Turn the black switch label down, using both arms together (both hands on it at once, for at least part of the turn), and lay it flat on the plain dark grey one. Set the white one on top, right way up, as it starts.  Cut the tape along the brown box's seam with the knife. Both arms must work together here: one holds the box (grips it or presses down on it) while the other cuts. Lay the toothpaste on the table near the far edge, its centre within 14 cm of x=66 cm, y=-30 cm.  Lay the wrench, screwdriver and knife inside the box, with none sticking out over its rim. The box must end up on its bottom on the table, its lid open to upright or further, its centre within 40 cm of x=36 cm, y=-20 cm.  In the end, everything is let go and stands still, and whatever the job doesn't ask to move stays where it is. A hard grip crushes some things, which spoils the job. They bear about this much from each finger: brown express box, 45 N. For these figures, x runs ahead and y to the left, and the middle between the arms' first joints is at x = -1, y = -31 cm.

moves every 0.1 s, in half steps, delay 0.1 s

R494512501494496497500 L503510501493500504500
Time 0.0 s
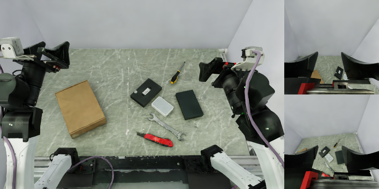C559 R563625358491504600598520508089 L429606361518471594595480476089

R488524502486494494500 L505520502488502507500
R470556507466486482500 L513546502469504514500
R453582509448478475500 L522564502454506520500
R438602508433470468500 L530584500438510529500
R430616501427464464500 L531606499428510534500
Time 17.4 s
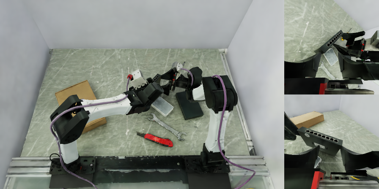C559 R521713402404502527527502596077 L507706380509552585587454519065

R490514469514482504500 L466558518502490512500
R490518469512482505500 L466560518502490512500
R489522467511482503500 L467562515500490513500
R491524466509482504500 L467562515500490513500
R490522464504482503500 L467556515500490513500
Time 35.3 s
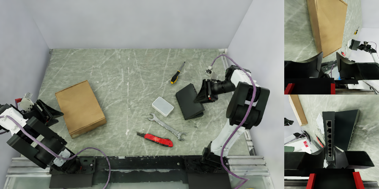C559 R569716374428567517569570519025 L402709345543564564564429529051

R496504505503502505490
R498504505
R500504504
R501502506
R503502505
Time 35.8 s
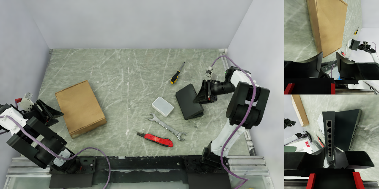C559 R568717374426565518567572518025 L402709345543564564564429529051

R503502505
R503502505
R503502505
R503502505
R503502505
R502502504
R502500504504500498540
R504500503503500496540
R504498503501500497540
R495488491495500503513
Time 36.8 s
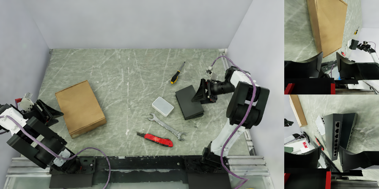C559 R570719377429567521570568523065 L402709345543564564564429529051

R490482485492502506509
R490482485490502507506
R492492484490502507500
R495502487490502507500
R504516491492502506500
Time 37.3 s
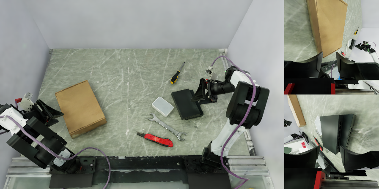C559 R570719376428567521570568522074 L402709345543564564564429529051

R510528493492502506500
R523524497494502506500
R534514500496502505500
R539502504
R544490510
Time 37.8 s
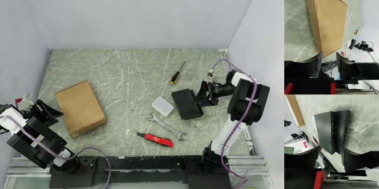C559 R574725376427566519569570519074 L402709345543564564564429529051

R533484512
R521482505
R511472499
R507462496
R513438500
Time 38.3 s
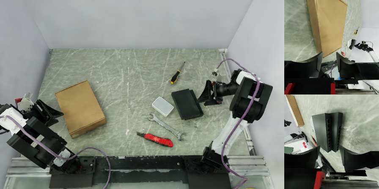C559 R579723378427566520569570521074 L402709345543564564564429529051

R518418500
R517418498
R512424493
R504446486492500502500
R500462484494500501500
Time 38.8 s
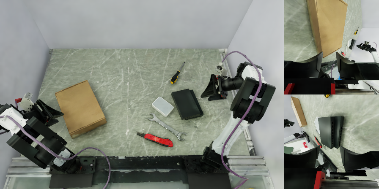C559 R582714380427565520568570521074 L402709345543564564564429529051

R500472487
R501476488
R502476490
R502476492
R502476495
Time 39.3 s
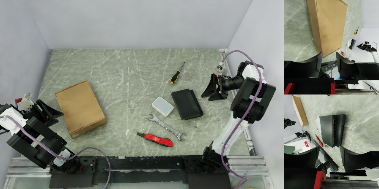C559 R581713378426565518568571519074 L402709345543564564564429529051

R502480499
R503484501
R501490502
hold
hold
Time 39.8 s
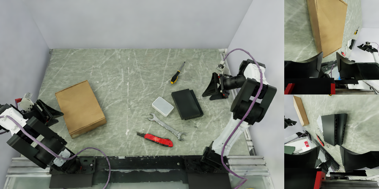C559 R582710378427566519568570520074 L402709345543564564564429529051

hold
hold
R500504500
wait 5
R493506499502492499500
R486508499504486495500
R466512496512464484500
R451516492519446476500
R429518490527428470500
R425516488533418464500
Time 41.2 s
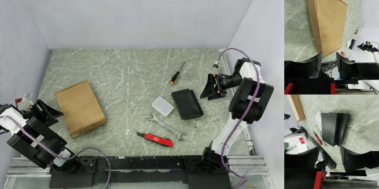C559 R575712378430571509568563537074 L402709345543564564564429529051

R429516486537416462500
R434520483537416460500
R435526480535416459500
R439528483533416460500
R441528486533416460500
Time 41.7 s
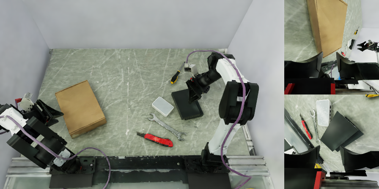C559 R557712375447585492547536580074 L402709345543564564564429529051

R442526488535416459500
R444524489534416457500
R442520490536416458500
R447522494535420459500
R452528496533424460500
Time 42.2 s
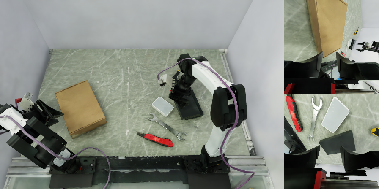C559 R541715370474596490503512599074 L402709345543564564564429529051

R468526499528440467500
R481524503523456474500
R497516506514474484500
R504510507510486490500
R505506504506492494500
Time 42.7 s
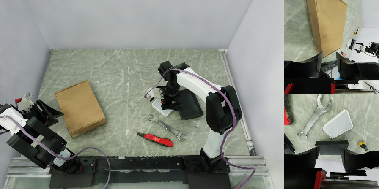C559 R535718369489599496476502597074 L402709345543564564564429529051

R504508500504496495500
R503508496
R502508495
R502506495
R498502496
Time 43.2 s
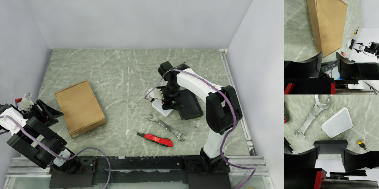C559 R536719369491600497475501597074 L402709345543564564564429529051

hold
hold
hold
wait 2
R502514499
R503526501
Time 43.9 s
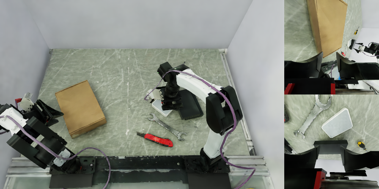C559 R536719369491600498475500597074 L402709345543564564564429529051

R505544504
R506554511
R513552516
R519548519
R528538519
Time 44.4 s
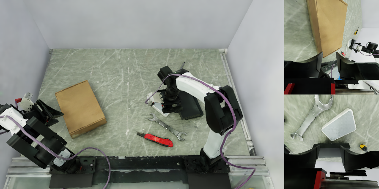C559 R536725369490600499473499596074 L402709345543564564564429529051

R537528519
R542522516
R546518514
R545518512495500498500
R543514509495500498500
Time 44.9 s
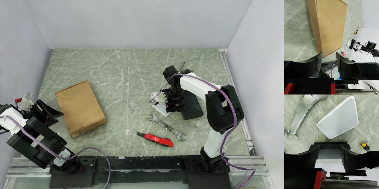C559 R542727372490599499474498596074 L402709345543564564564429529051

R532514505
R524512503
R513510500
R509506500
R493492495496506500500
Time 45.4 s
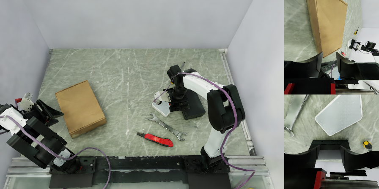C559 R545728373490599499473498596074 L402709345543564564564429529051

R477478492496510502500
R464472492498524508514
R455468497501538515514
R453468505503550523510
R455472508505558527500
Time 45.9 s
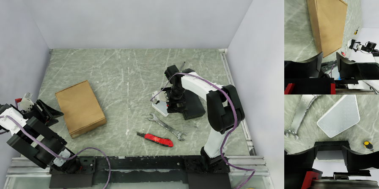C559 R542726371488599499483499599088 L402709345543564564564429529051

R452476512507560530500
R450480513508560532500
R449486511506560533500
R451492506504560532500
R451496506504560532500
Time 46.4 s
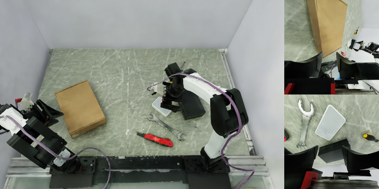C559 R536722373476596512519493598088 L402709345543564564564429529051

R449494507504560532500
R450492509505558534500
R452490512505554531500
R459490513503544528500
R462490514504540525500
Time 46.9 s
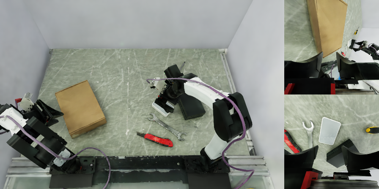C559 R532721373469592523547495588088 L402709345543564564564429529051

R465492514504538525500
R468492513505534522500
R469490514504532520500
R470490516506532520500
R477492517506524515500
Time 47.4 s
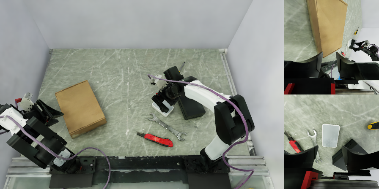C559 R529721374465589528560498580088 L402709345543564564564429529051

R485494515506518511500
R489492517505512509500
R491494516504508507500
R491494514504506507500
R491494514505506504500
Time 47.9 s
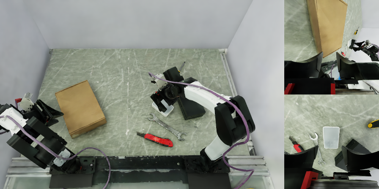C559 R528720374464588531565500576088 L402709345543564564564429529051

R493496513505504504500
R496496509
R497498506
hold
hold
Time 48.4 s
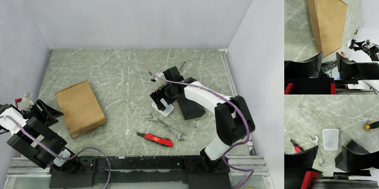C559 R527720376463587534566499575088 L402709345543564564564429529051

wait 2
R502514499
R500526500
R500546500
R500556500
R499554503
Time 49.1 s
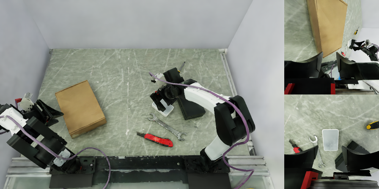C559 R527724375463586534566499575088 L402709345543564564564429529051

R497552504
R497544506
R498540505
R499538503
R500536500
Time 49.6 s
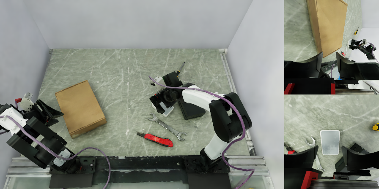C559 R527729376463586535566499575088 L402709345543564564564429529051

R502534499
R502536499
R501534497
R503530496
R503524496
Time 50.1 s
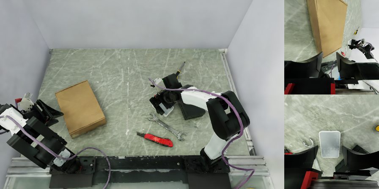C559 R526732376462586535566499575088 L402709345543564564564429529051

R503520496
R503518496
R503518494494498497500
R503518494494498497500
R503512496
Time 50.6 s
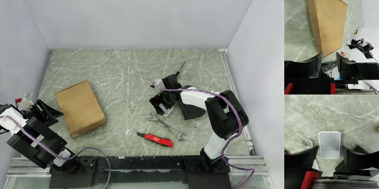C559 R527735376463587534566499575088 L402709345543564564564429529051

R501504497
hold
hold
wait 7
R500496500500500500462
R500496500500500500462
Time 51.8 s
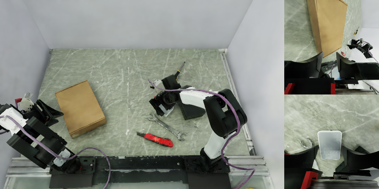C559 R527735376463587533566499575078 L402709345543564564564429529051

R500496500500500500472
R500496500501500502481
R500496500501500502481
R500496500501500502481
hold
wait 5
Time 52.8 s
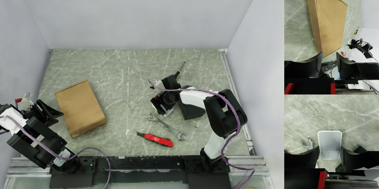C559 R527735375463587532566500576070 L402709345543564564564429529051

R497498504
R497498504
R498498505
R498498505
R498500505
R497500504
R497500504
R500488504
R502476504
R501444502
